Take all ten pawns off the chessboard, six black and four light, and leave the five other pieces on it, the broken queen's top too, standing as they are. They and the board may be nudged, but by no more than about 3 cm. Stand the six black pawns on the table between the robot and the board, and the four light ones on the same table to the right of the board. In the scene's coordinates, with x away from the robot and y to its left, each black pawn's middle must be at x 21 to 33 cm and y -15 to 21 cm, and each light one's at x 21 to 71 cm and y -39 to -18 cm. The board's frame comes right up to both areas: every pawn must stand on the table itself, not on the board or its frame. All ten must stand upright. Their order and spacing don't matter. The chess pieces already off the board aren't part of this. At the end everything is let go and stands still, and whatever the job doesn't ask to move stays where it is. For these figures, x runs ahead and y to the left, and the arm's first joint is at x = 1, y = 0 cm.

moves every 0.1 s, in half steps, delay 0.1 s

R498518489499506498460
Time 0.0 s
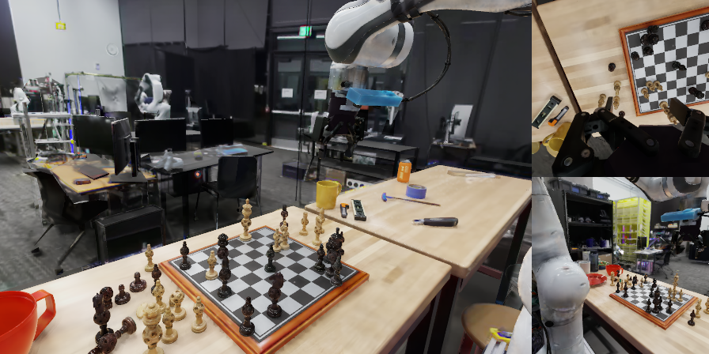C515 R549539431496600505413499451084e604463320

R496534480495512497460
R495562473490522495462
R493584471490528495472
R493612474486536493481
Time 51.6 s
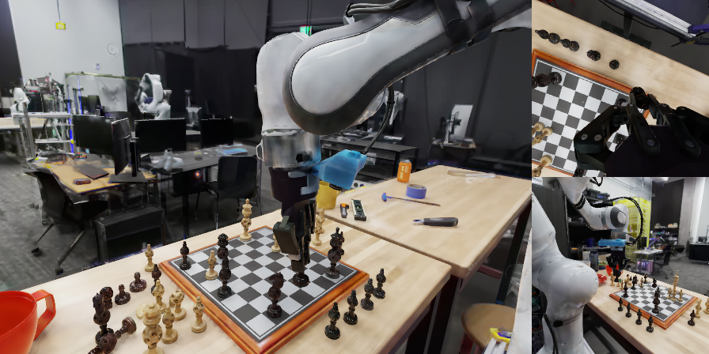C515 R524575356514599495455503411022e612466307

R528632478495518504490
R514612483495516504490
R498584486495512504490
R491568487494508502490
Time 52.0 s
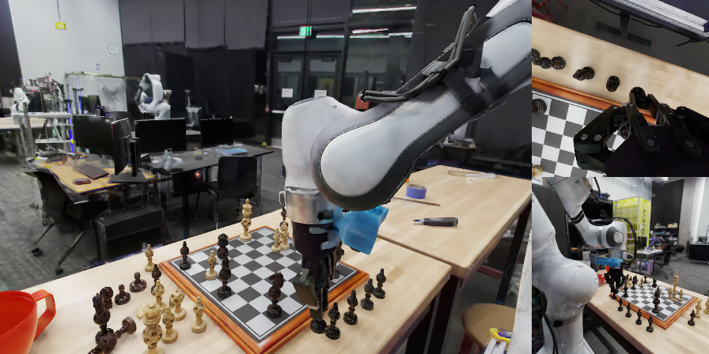C515 R531593354513599495448502414022e611465307

R488552489494506502490
R486542491494504502490
R485528492494504502490
R483518493496504501490
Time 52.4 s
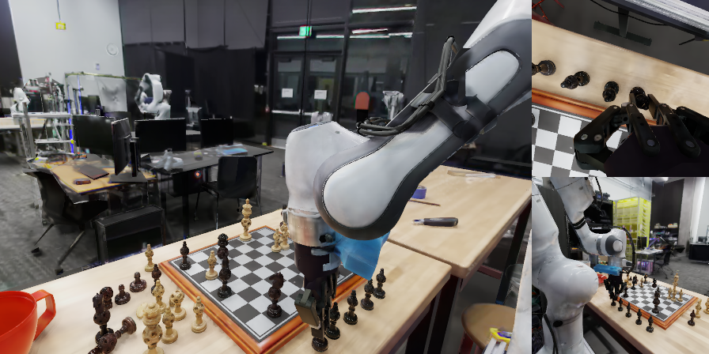C515 R531599354512599494448502415022e608464310

R483510493496504501490
R482506495
R482504495
R482504495494504502490
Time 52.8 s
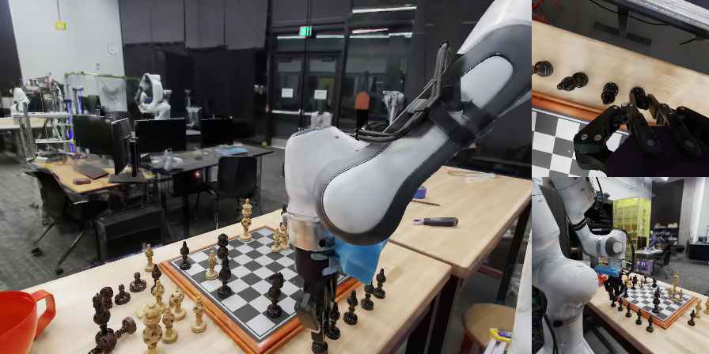C515 R531600353513599494447502415022e606464311

R483504496
R487502498
R490500501
R496500501
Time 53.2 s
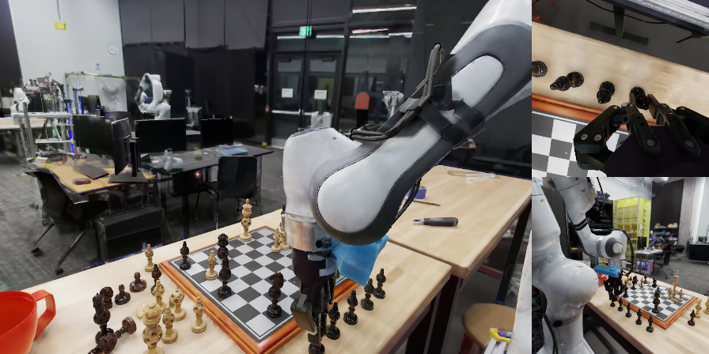C515 R530601353512599492445500416022e605464311

hold
hold
hold
hold
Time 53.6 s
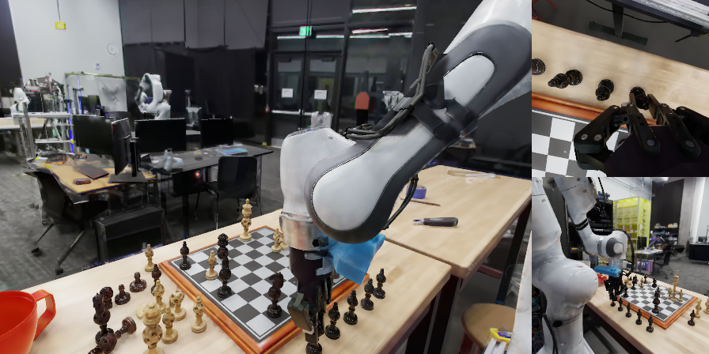C515 R529601353511599492445499416022e604464312

hold
hold
hold
hold
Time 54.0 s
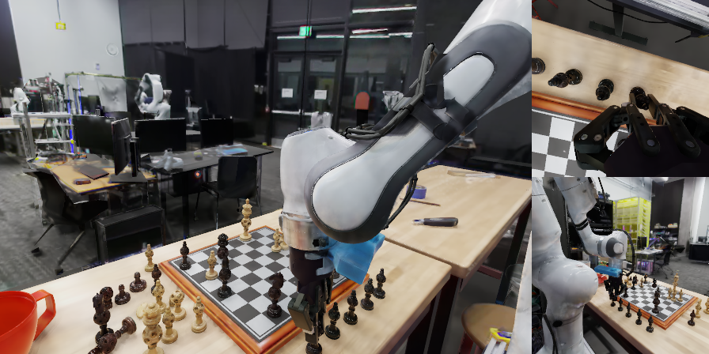C515 R529601353511599492446499416022e604464312

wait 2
R502498499502500499521
R500496500502500499521
R500494500502500499521
R500492500502500499512
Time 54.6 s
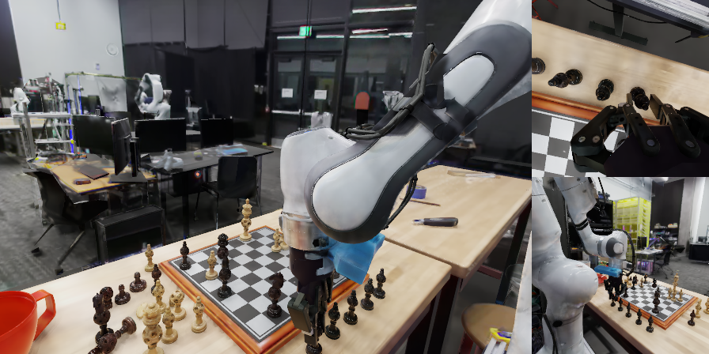C515 R529601353511599492446499416034e604464312

R497470503
R493448504
R487414509
R482388513
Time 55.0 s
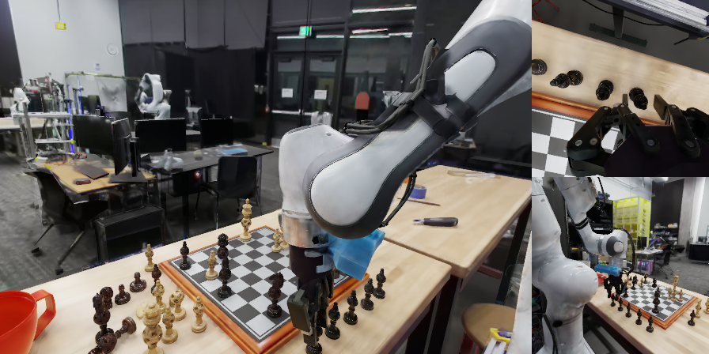C515 R529598353513599491446499416042e605464311

R470362526503506503500
R458344537503508503500
R432354562504512502500
R408372580503514500500
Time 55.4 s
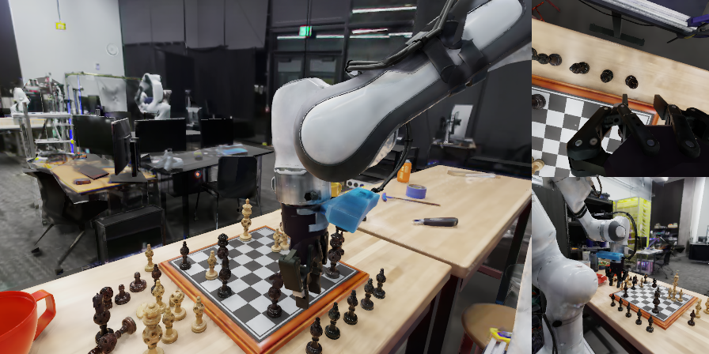C515 R524581355511599490445498416042e610465307

R386416600503516497500
R370454616502518493500
R358496626502518490500
R352522632501518489500
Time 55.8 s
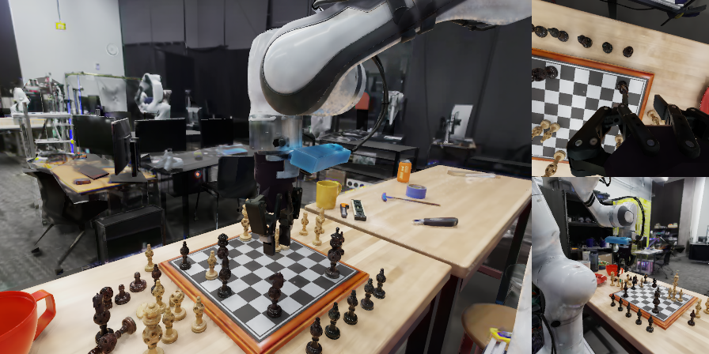C515 R509566366506599491441497420042e603464313

R348538633501518489500
R345544633501518492500
R342544632502518493500
R342542632505518493500
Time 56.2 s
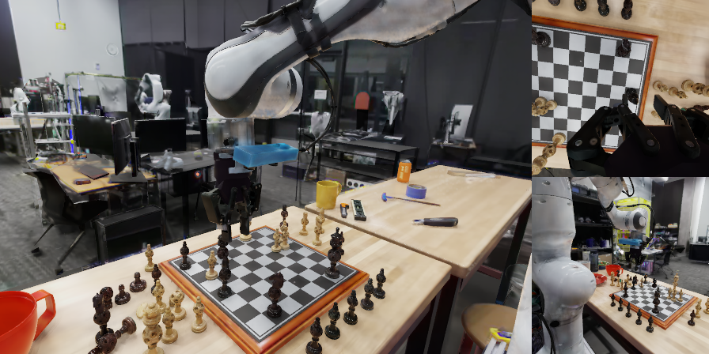C515 R486571384507599488434496425042e580467333

R347540631505518493500
R350540629506518492500
R371546610506516492500
R392554592506514492500
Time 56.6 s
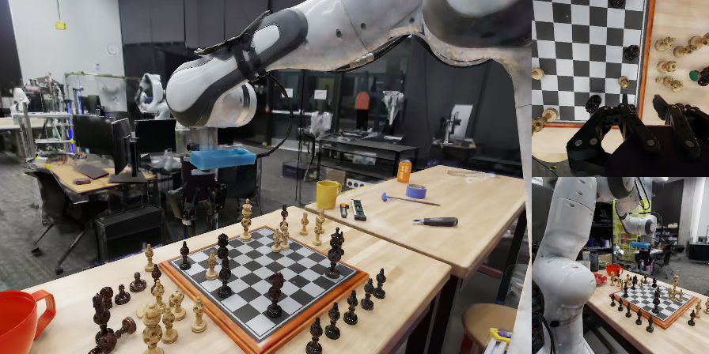C515 R469576398506599487430495429042e565476348

R426542562506510492500
R453524538508508491500
R474506522511506491500
R488492516511504491500
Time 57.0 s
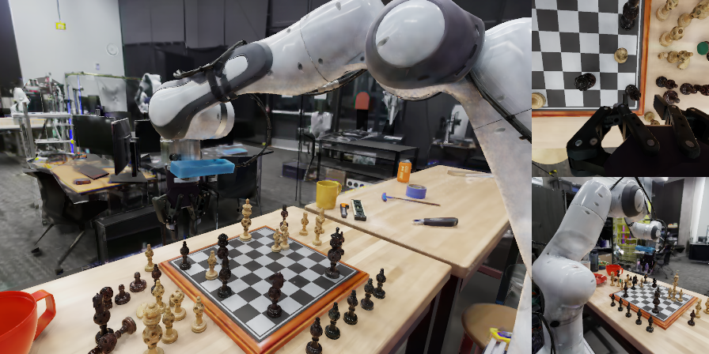C515 R458583406506599485428494431042e555486356

R493490514512504492500
R498492513512504492500
R497498508509504495500
R498502504505502496500
